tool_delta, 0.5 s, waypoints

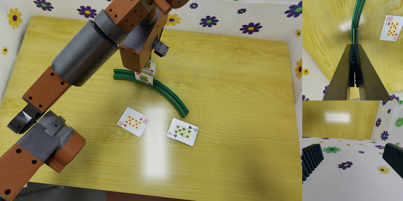R 429 235 102, -2 96 29, -2 -29 96, 88. L -8 499 274, -2 100 0, -41 -1 -91, 1. Camera 664, 1 96 29, 100 -1 0

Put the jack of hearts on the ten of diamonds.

R500500500500500500500 L501524461500500483499
